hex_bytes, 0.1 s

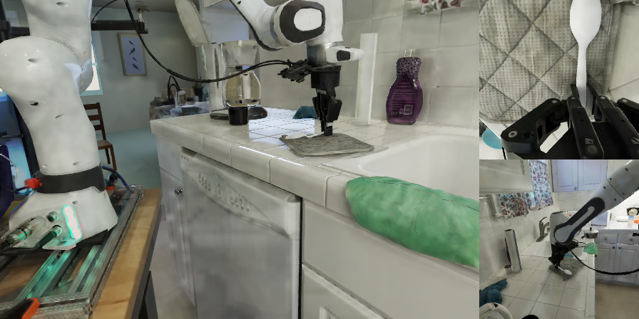R 227 158 773, 8 100 2, -12 -1 99, 12. Camera 185, -1 29 96, 100 5 0

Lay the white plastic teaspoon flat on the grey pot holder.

8067FF8018057F87FCFFF
